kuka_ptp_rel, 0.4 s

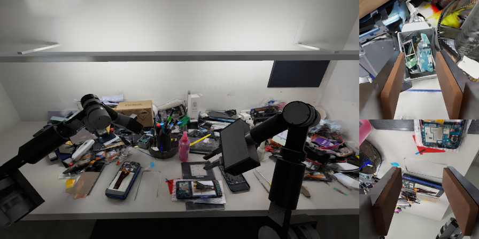R joints 150 -112 -82 -98 20 132 118, 543 -95 151, 25 60 -76, -96 8 -26, 31. L joints -148 -83 143 -88 -35 80 -26, 796 185 102, 54 -34 -77, -53 -85 0, 24. Torso joints 474. Base. Camera 127 1 557, 86 -1 -50, -1 -100 0

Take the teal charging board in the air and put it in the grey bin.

END
